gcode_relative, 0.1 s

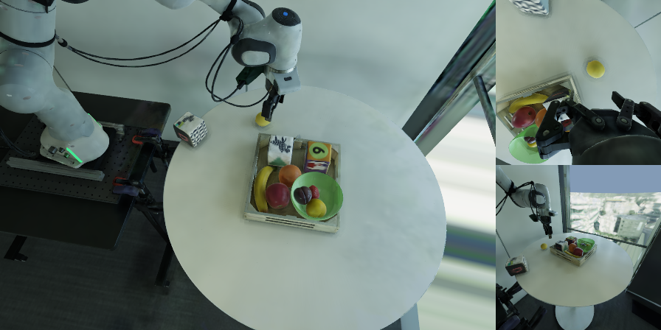R 616 195 116, -1 2 -100, 32 95 2, 88. Camera 638 -479 874, -8 51 -86, 99 17 1

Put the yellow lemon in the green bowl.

G91 G1 X-3.7 Y6.2 Z0.0 A0.0 B0.0 C0.3 S88.3
